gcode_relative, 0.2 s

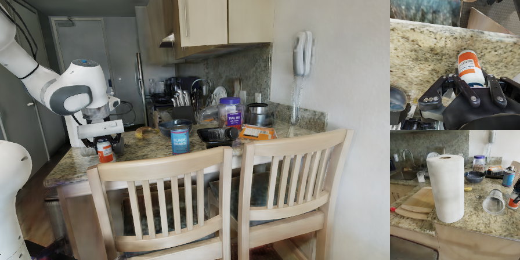R 411 79 55, 30 28 -91, -70 72 -1, 52. Camera -162 -553 331, 88 39 -27, 39 -92 -5

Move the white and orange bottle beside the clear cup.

G91 G1 X0.4 Y0.2 Z-0.1 A0.0 B0.0 C0.0 S11.0
